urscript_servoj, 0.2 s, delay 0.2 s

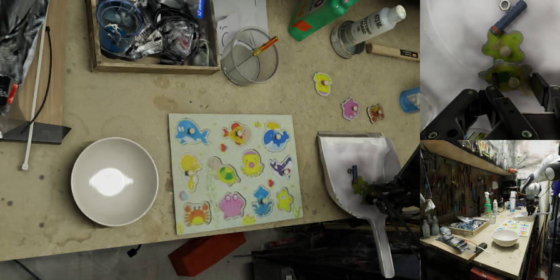R joints -39 54 -26 -67 24 115 77, 421 -624 20, -1 3 -100, 58 -81 -3, 44. Camera 444 203 715, 13 -48 -87, -6 -88 48
servoj([-0.6842, 0.9354, -0.4623, -1.1760, 0.4264, 2.0032, 1.3422])
rq_move(128)

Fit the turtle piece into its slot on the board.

servoj([-0.6826, 0.9212, -0.4598, -1.1924, 0.4254, 2.0049, 1.3401])
rq_move(129)
